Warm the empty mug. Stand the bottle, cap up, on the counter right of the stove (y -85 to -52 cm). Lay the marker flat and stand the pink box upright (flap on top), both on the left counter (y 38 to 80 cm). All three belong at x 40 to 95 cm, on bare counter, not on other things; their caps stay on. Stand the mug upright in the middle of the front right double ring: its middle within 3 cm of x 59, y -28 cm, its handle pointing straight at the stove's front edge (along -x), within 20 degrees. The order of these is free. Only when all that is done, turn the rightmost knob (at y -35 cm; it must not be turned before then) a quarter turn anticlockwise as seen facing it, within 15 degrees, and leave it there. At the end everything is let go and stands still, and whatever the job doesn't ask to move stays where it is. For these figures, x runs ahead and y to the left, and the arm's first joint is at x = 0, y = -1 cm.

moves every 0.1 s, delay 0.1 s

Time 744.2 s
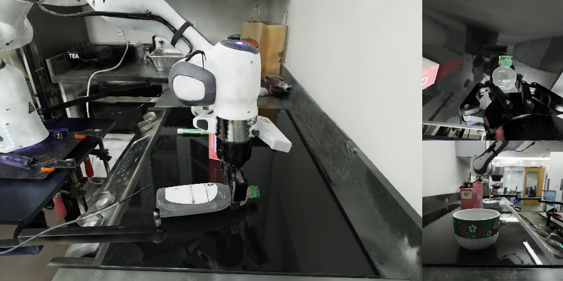C528 R513608376500600500519500402056e415491424

R497480501501500497460
R496457499502501490460
R494435498504501483490
R490418497505502478490
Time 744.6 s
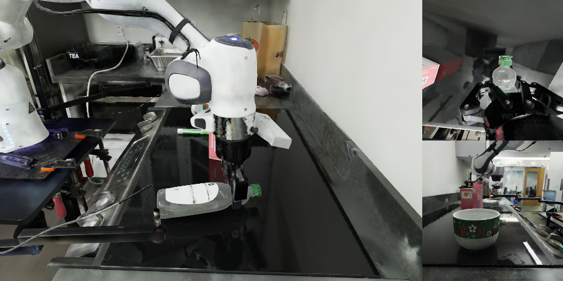C528 R515603374509600500518498402056e412486423

R484409497506502476490
R481431503505501483490
R480434505504501483490
R483435506504501482490
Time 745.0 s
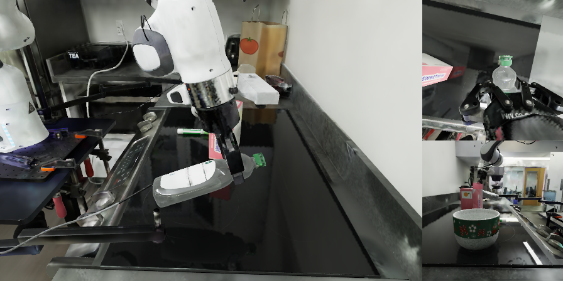C528 R513580369531595504515499401056e400471422

R486429504504501478490
R485422501504501477490
R484429501503500480490
R485439502503500484490
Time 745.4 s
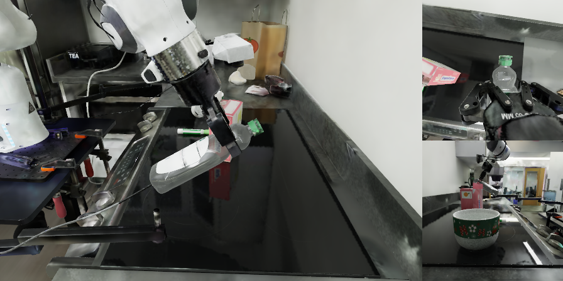C528 R512561367552585507513500401056e390461422

R489461507502500490490
R493479509501500495490
R497491511
R500496510
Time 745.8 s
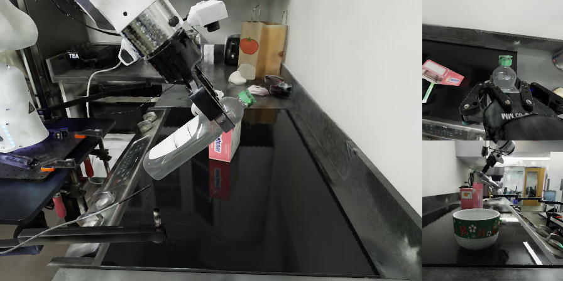C528 R509552366559580507513500401055e383456423

R501496509
R501494507
R500494505
R499494503
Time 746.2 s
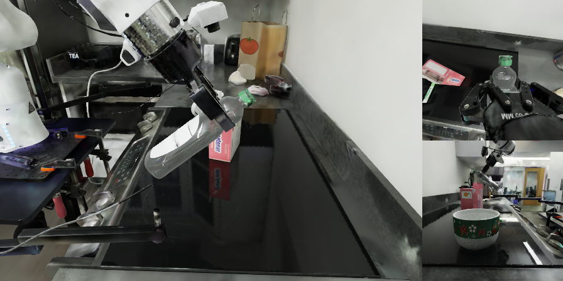C528 R509552368559580508513500401055e383455424

R498496502
R498498501
hold
hold
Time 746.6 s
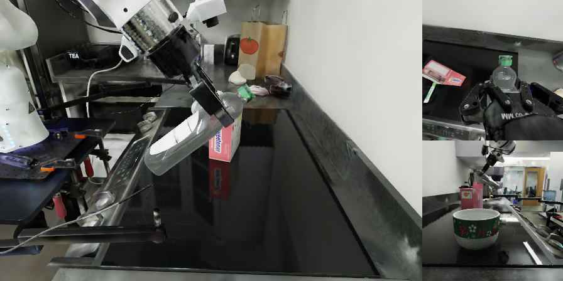C528 R509551368560580507513499401055e382455424

hold
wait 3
R500485497501500495490
R499468495502501490490
R496446490502501483490
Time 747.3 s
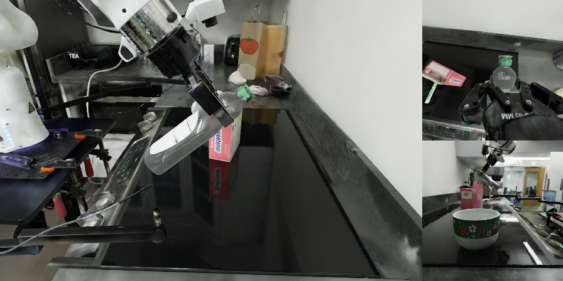C528 R509549368562578508512501401055e380454425

R493430487501500478490
R488422486501500475490
R485420485500500475490
R479426476500500475490
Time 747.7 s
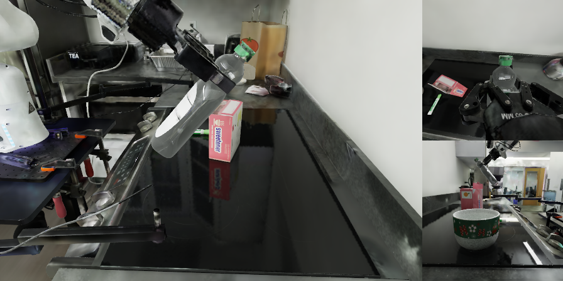C528 R508527363580559509509502400055e373450427

R475434468500500475490
R473453462500500478490
R473469459499501480490
R475482460499501483490
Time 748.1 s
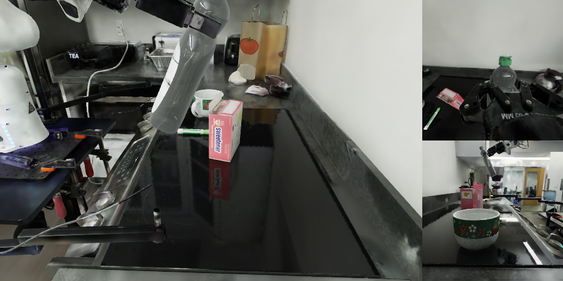C528 R501508353592538508508501400055e366447429

R476491460499501484490
R477497459500501485490
R478501456500501485490
R478505454500501485490
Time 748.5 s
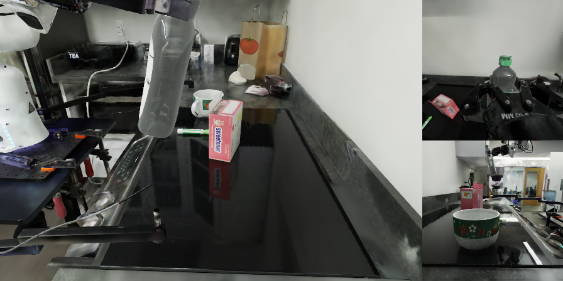C528 R494503342597521507507501400055e364447425

R479507452500501484490
R480507452499501484490
R481507450499501488490
R482506449499501492490
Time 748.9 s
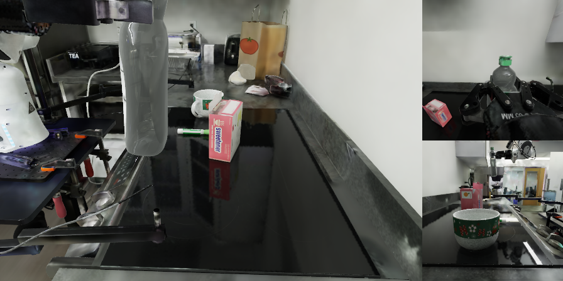C528 R486503330600505505505501400055e364450419

R484505450499501495490
R484505450499501497490
R484506450
R483508450
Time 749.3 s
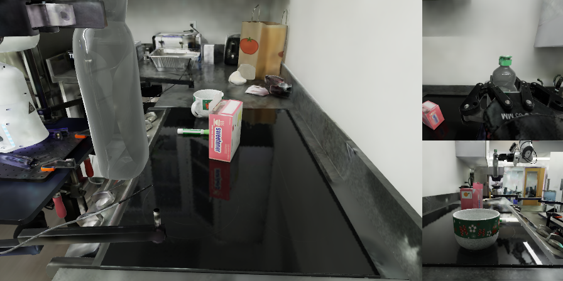C528 R479502317600500503503500400055e363453412

R483513450499500501490
R482518450
R482522452501499503490
R483529454501498504490
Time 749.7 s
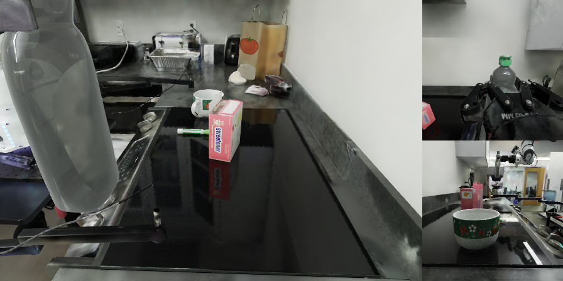C528 R472503304600498500500498400055e363457406

R484534455502498504490
R487543460502498504490
R490550464502498504490
R492553468501498504490
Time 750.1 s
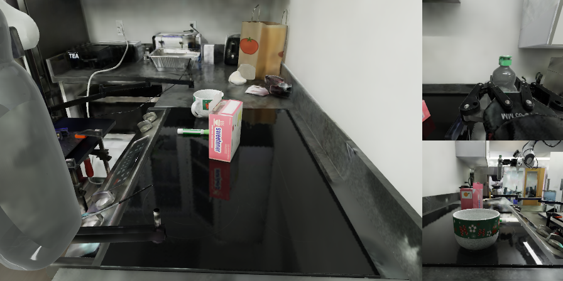C528 R466510293600498498498499400055e364463398

R495557474501498504490
R496559479499498504490
R497560482499498504490
R497561484498498504490
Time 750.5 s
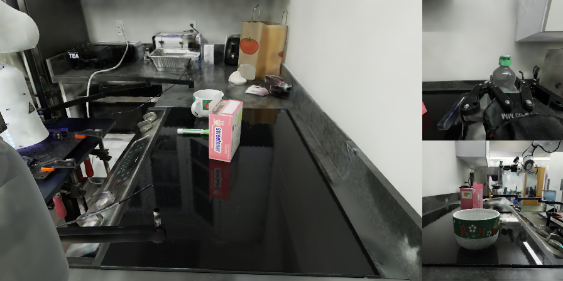C528 R463523287600498497497501400055e364470391

R497561484498498503490
R497560484498499503490
R497561484499499503490
R498561484499499503490
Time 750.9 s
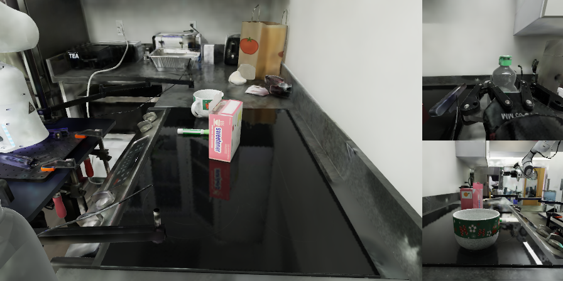C528 R462537284600500497497501400055e365477386

R498560484
R500560487
R500557489498499501490
R501552491
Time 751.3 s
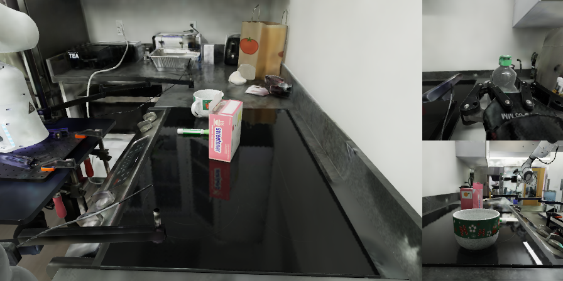C528 R461551282600501496496501400055e366485381

R502545493
R502535493
R503529495
R503526497
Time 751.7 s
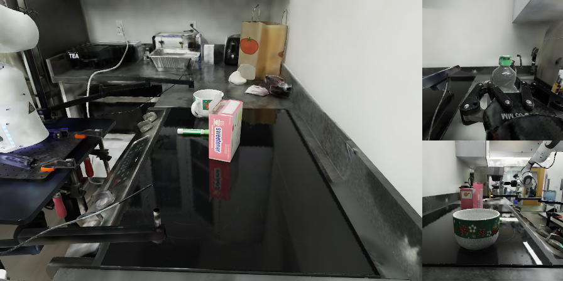C528 R460560281600500496496501400055e366491378

R503524498
R503521498
R504518499
R504515500
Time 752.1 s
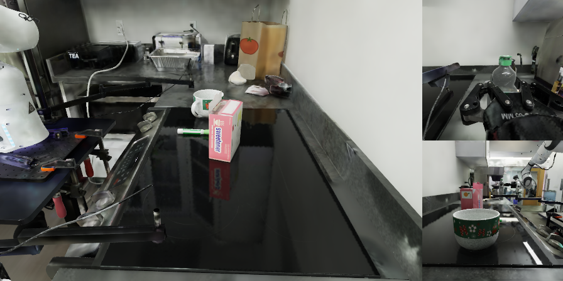C528 R460563281600500496496501400055e366493378

R504514500
R504513500
R504513500
R504513500
R504515500
R504516499
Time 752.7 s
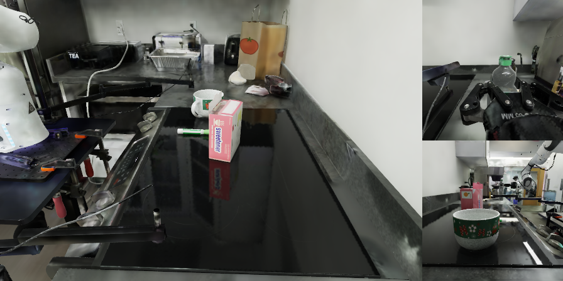C528 R461565281600500496496500400055e367494377

R503515499
R501511499
R501507499
R501503499
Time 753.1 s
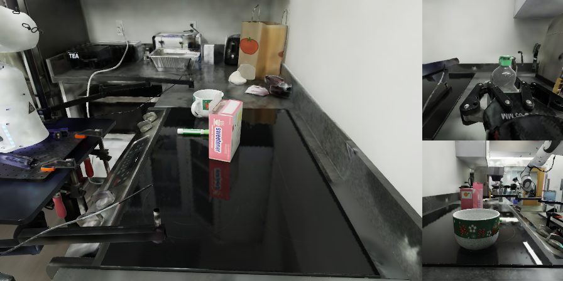C528 R461569281600501497497500400055e367497376

R500501499500500501530
R500500499500500501530
R500501500500500501530
R500501500500500501522
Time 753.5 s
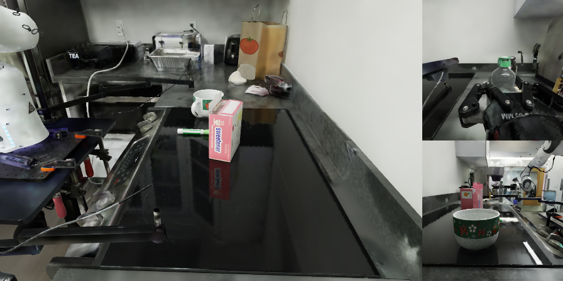C528 R461569281600501497497500400073e367497376

R500502500500500501513
hold
hold
hold
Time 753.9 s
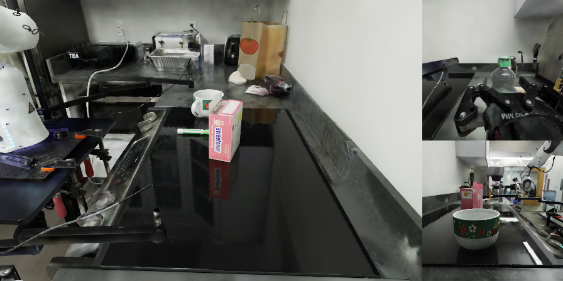C528 R461569281600501497497500400085e367497376

hold
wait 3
R486499506
R472499511
R473499512
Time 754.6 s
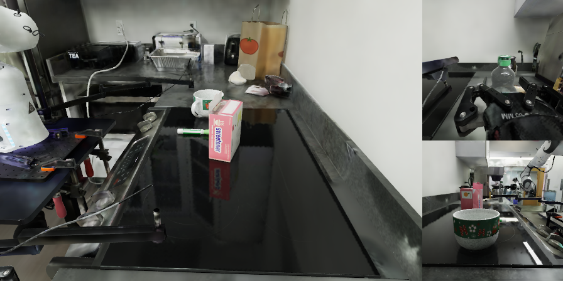C528 R460570281600502496496500400085e367497376

R463496514500499500500
R457492516
R461486524498496503500
R466482533497493505500
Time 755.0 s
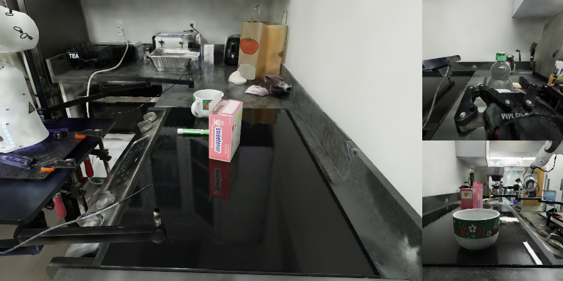C528 R450570281600502496496500400085e364494377

R479476542497491507500
R490472549496490508500
R498466559495488509500
R501463567495486511500
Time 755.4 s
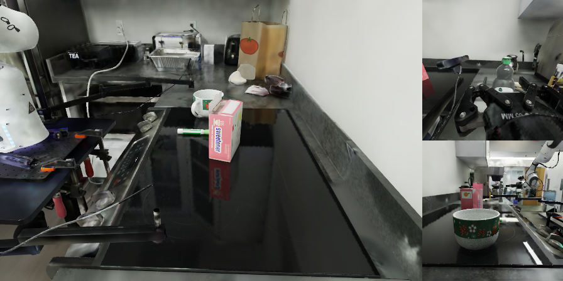C528 R446564288600507503504496400085e362485380

R500465570495486511500
R498467569495487511500
R496471566496489510500
R495475565496489509500
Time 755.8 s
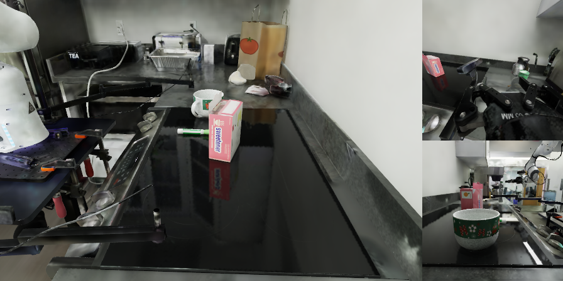C528 R448554303598516515517491402085e363473388

R495479564496489509500
R497482564496489509500
R499483564495489509500
R501485564495489509500
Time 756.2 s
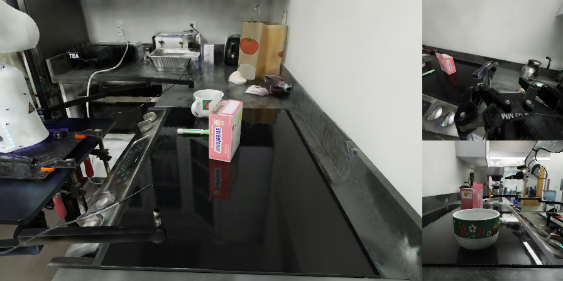C528 R449547317594523524527489404085e363464397

R503487564495489509500
R504490564495489510500
R505493564495489510500
R507496563495489510500
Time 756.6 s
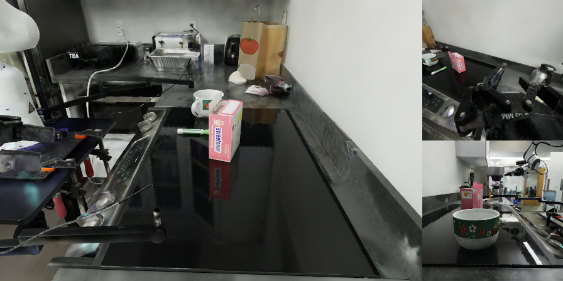C528 R453543331590530533538487408085e363457405

R508498563495489509500
R510500562496489509500
R511502561496489509500
R511503560496489510500
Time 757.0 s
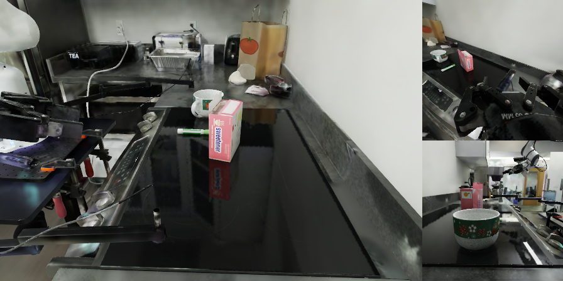C528 R458541345584536540548486413085e363453412

R511503559496489510500
R511503559496489510500
R511503558496489509500
R511505557496489509500
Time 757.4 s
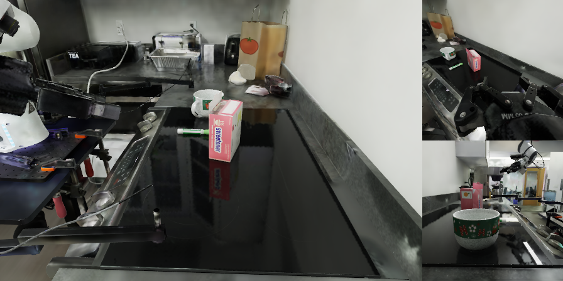C528 R465541360577542548557486419085e365451418

R511508555496488509500
R512511554496488510500
R513513552496488510500
R515515551496488509500
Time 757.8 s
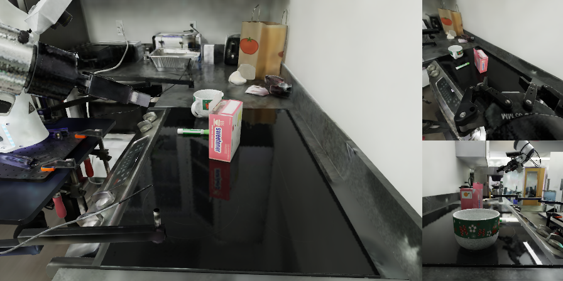C528 R471543373569547555567487427085e366449421

R516517549496488509500
R517520546496488509500
R518523543496488509500
R521526539496488509500
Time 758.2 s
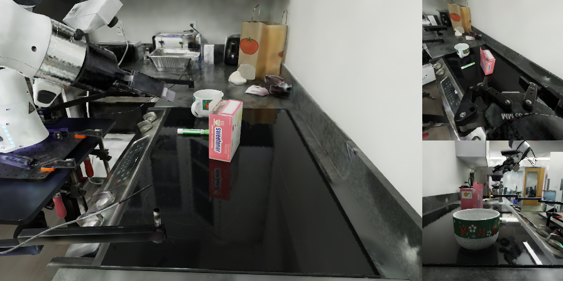C528 R478546387560553560575489435085e370450423

R523529535496487508500
R526530532497487508500
R527532530497487508500
R528532529497487508500
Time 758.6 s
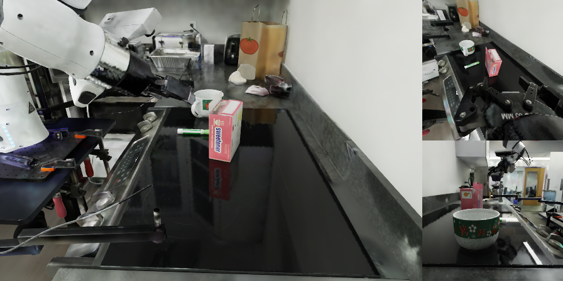C528 R486553397550557565582491444085e376453422

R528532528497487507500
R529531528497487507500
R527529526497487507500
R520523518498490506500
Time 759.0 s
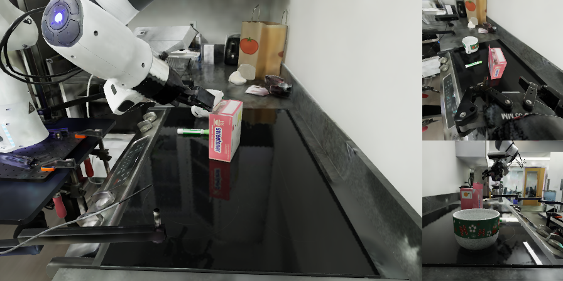C528 R494561406540560569589495454085e384458420

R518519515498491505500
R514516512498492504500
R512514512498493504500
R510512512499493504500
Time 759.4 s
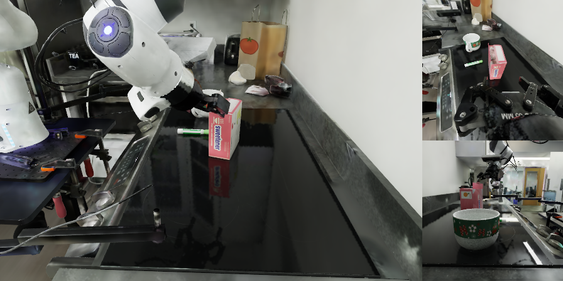C528 R500566410534562571591496460085e390463418

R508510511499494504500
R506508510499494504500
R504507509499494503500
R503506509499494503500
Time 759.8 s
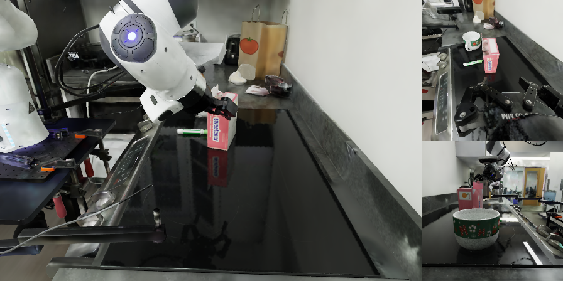C528 R503569412531563571593497463085e393466417

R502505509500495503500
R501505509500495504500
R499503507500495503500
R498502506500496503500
